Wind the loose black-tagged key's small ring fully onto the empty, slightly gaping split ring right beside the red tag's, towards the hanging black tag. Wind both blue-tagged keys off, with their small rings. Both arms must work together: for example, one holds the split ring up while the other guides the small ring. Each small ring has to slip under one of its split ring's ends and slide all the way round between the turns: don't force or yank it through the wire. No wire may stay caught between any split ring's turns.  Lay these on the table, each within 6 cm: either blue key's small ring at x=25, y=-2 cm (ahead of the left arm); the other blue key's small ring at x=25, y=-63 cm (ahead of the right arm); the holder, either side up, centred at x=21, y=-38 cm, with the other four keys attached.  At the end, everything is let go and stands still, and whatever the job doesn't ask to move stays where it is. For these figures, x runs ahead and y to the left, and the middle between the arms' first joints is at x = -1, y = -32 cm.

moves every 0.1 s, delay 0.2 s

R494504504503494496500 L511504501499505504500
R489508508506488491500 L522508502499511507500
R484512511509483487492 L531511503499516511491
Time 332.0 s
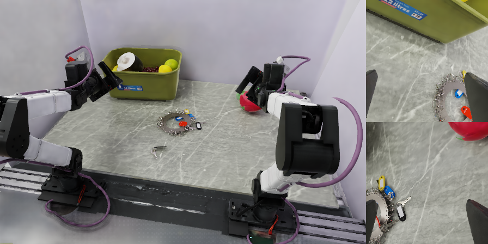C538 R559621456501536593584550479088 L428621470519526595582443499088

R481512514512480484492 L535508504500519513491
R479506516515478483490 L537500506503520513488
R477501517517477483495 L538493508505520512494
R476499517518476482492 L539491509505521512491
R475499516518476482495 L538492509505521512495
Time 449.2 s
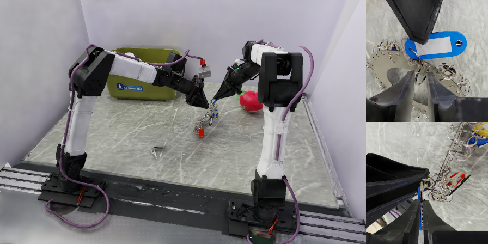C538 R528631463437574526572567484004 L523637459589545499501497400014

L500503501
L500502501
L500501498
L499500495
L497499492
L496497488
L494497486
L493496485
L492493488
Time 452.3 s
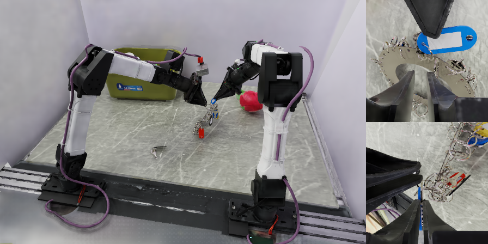C538 R528631463437574526572567484004 L521636462590544500501498400014

R501499500498503502497 L503500499500499496500
R502499499496505504497 L505501499500498492500
R503499499494507505497 L507502499500498488500
R504499499494509507497 L506506497499498487500
R503499500495507506497 L507503498500498486500
R503497500497504505497 L508501499501497485500
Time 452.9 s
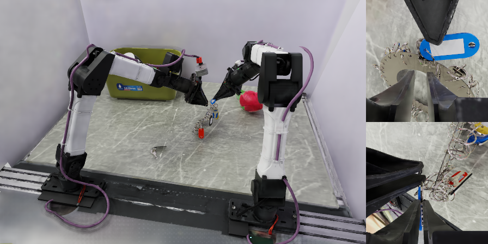C538 R527632463437574525571567479004 L523636462592539501502498400014

R502495501500502504497 L506500499501498488500
R502495501501501504497 L504499499501498492500
R502495501501501504497 L502498499500499495500
R501495501501501504497 L501498498500499497500
R500496500501500503497
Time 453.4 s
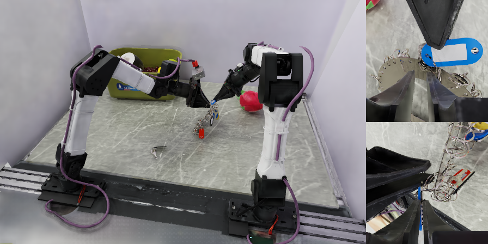C538 R528632462437574525569568473004 L525637462596527503504497400014

R498496500 L499502497
R498497500 L498502498
R498497500 L498502499
R499498499
hold
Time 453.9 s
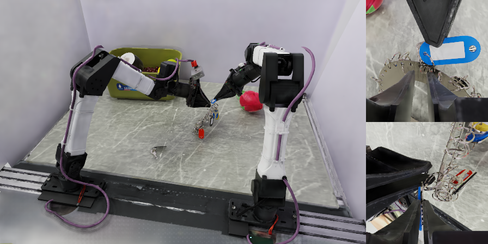C538 R528632463436572526567569474004 L525637462597525504505497400014

hold
hold
hold
hold
hold
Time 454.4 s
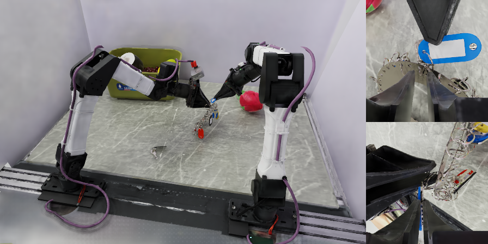C538 R528631463435571526566570474004 L525637462597525504505497400014

L499500500501500500495
L498502499501500500495
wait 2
L501495501
L501495502
L501495502
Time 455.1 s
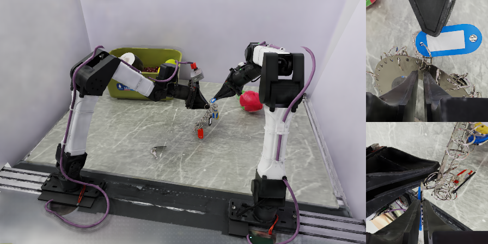C538 R528631463435571526566570474004 L524639461597526503505496400007

L501495502
L501496501
L501496501
L501497501
L501497501
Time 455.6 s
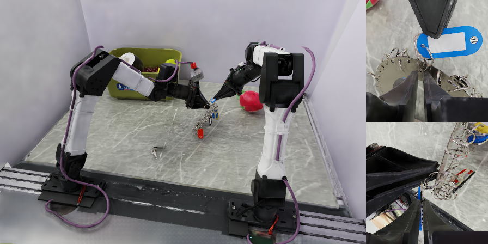C538 R528631463435571526566570474004 L524638461597525504505496400007

L501497501501500500495
L500497501501500500495
L500497501
L500497501
L501497500
L501497500
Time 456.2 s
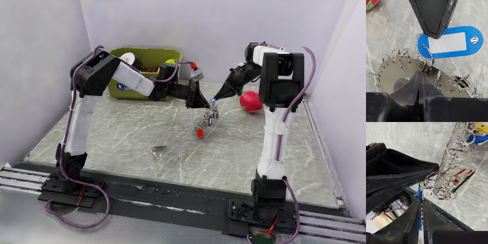C538 R528631462435571526566570474004 L524638461597525504504497400000

L500497501
L500497501
L500497501
L501498500
L500498501
L500498501
L500498501
L501498500
hold
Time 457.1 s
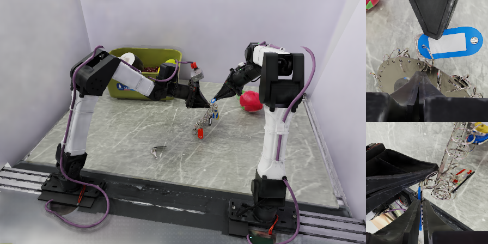C538 R528631462435572526567570474004 L524638462597525504504497400000

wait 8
L500499500500500500510
L499499500500500500510
L499499500500500500510
hold
L500502498
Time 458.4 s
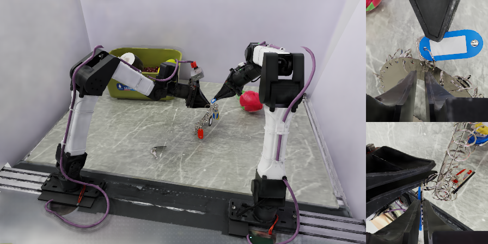C538 R528631462435572526567570474004 L524637462597525504505498400010

L500502498
L500501498
L501501499
hold
L502500499
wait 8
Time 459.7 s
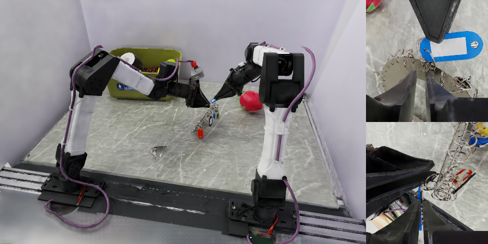C538 R528631462435572526567570474004 L524637462597525504505497400010

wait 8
L499501499
L497500499
L497500498500500500505
L496500497500500500505
L497501496
L498501496
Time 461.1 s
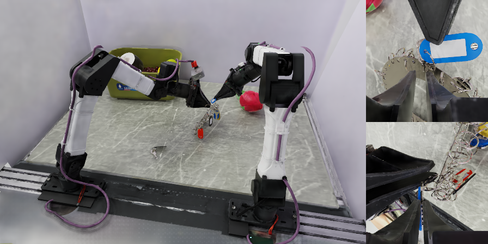C538 R528631462435572526567570474004 L525637462597525504505498400013

L499503497
L499505499
L498505500
L498505500
L498504501
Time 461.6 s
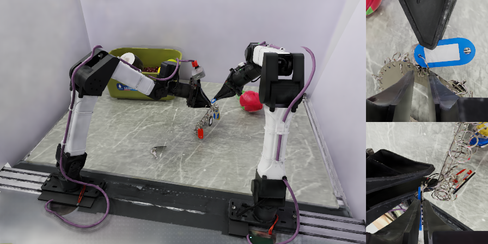C538 R528631462435572526567570474004 L525636461597525504504498400015

L497505501
L497505501
L497504501
L497505501
L497505501
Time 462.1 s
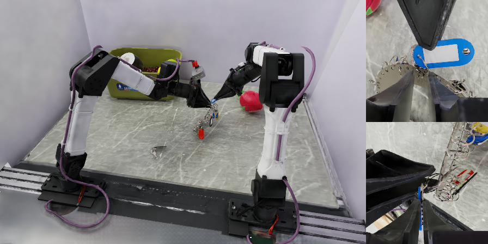C538 R528631462435572526567570474004 L525636461597525504504498400015

L497505501
L497505500
L498504500
L499503499
hold
hold
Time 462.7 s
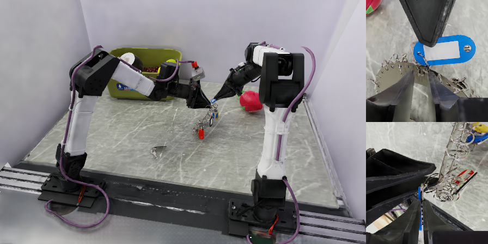C538 R528631462435572526567570474004 L525637461597525504505498400015

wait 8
L499501500499500500496
hold
hold
hold
hold
hold
